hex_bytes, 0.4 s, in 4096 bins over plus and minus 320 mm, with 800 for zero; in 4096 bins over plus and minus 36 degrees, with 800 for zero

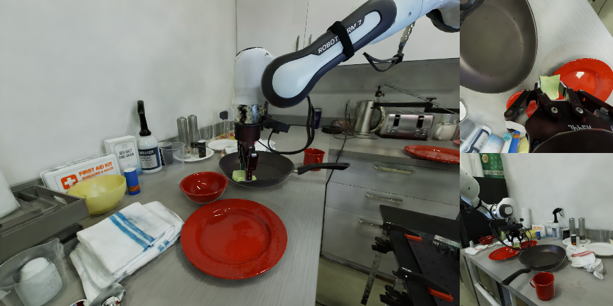R 46 254 513, -2 100 0, 21 1 -98, 45. Camera 356, 0 34 94, 100 1 0

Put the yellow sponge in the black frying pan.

8B06D080D7EB8046FDF2A
